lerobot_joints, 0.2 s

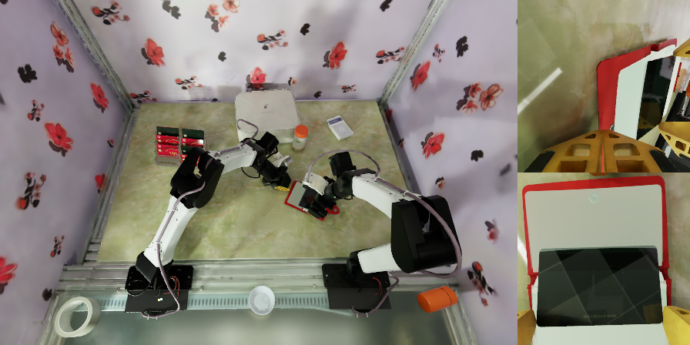R joints 10 83 40 -32 -17 -49, 251 -211 29, 17 33 -93, 87 -49 -1, 84. L joints -41 140 103 -37 50 -21, 306 -115 14, -35 -70 -62, -27 -55 79, 0. Camera -113 -2 851, 50 -1 -86, -1 -100 0
{"right_j1.pos": 10.2, "right_j2.pos": 83.2, "right_j3.pos": 39.6, "right_j4.pos": -32.5, "right_j5.pos": -17.1, "right_j6.pos": -49.0, "right_grip.pos": 91, "left_j1.pos": -40.7, "left_j2.pos": 140.1, "left_j3.pos": 102.8, "left_j4.pos": -36.6, "left_j5.pos": 50.4, "left_j6.pos": -20.8, "left_grip.pos": 0}

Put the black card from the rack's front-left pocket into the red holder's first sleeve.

{"right_j1.pos": 9.7, "right_j2.pos": 82.7, "right_j3.pos": 39.1, "right_j4.pos": -31.6, "right_j5.pos": -20.2, "right_j6.pos": -50.5, "right_grip.pos": 84, "left_j1.pos": -40.9, "left_j2.pos": 140.5, "left_j3.pos": 102.9, "left_j4.pos": -37.6, "left_j5.pos": 49.5, "left_j6.pos": -20.8, "left_grip.pos": 0}
